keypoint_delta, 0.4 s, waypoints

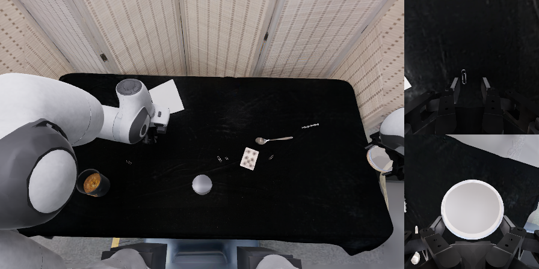R 541 656 205, 0 100 0, 28 0 -96, 81. L -207 817 363, 0 100 -1, -11 -1 -99, 33. Camera 861, -1 91 41, 100 1 0

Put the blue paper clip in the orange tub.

R500500499510500463489501539 L506522509501500497499500507
